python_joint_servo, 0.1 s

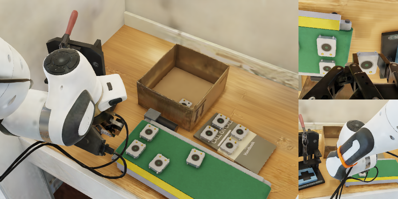R joints -7 16 12 -137 -17 170 12, 570 77 116, 30 4 -95, -17 99 -1, 37. Camera 149 -369 899, 54 40 -74, 59 -81 0
arm.servo_j([-0.114, 0.271, 0.206, -2.395, -0.294, 2.963, 0.204])
arm.gripper.move(0.037)

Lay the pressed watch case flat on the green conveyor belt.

arm.servo_j([-0.258, 0.342, 0.237, -2.282, -0.209, 2.922, 0.051])
arm.gripper.move(0.020)
